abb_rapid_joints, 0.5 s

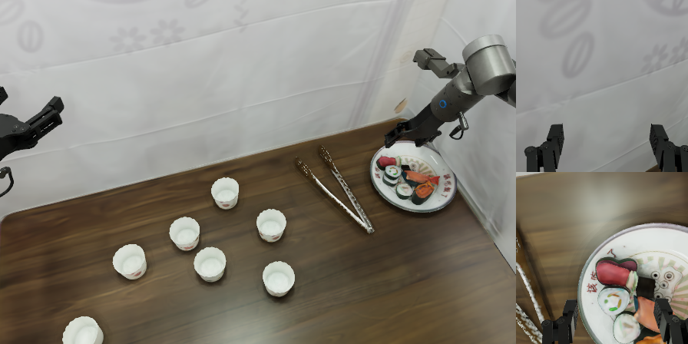R joints 87 60 -92 -69 141 63 -43, 519 -411 110, 24 11 -96, -21 -96 -17, 65. L joints -37 36 -2 -105 -39 57 -26, 574 211 416, 82 -56 -14, -56 -83 0, 72. Camera 123 74 801, 52 -20 -83, -36 -93 0
T_ROB_R: MoveAbsJ [87.0,59.9,-91.8,-68.6,140.8,62.7,-42.9], vmax, fine, tool0;
T_ROB_R: g_MoveTo 64.6;
T_ROB_L: MoveAbsJ [-36.9,35.8,-2.0,-105.4,-39.4,57.0,-26.0], vmax, fine, tool0;
T_ROB_L: g_MoveTo 72.4;

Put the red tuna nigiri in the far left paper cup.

T_ROB_R: MoveAbsJ [81.4,56.7,-91.7,-64.2,132.5,59.7,-33.9], vmax, fine, tool0;
T_ROB_R: g_MoveTo 63.2;
T_ROB_L: MoveAbsJ [-36.9,35.8,-2.0,-105.3,-39.5,57.0,-26.0], vmax, fine, tool0;
